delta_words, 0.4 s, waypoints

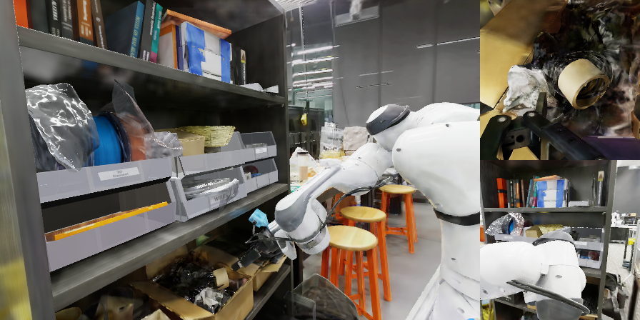R -34 432 733, -81 59 5, 20 20 96, 87. Camera 624, -1 11 99, 100 5 0

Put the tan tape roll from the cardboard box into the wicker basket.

R left 56 down 49 away 2 tipaway 5 ccw 12 tipright 9
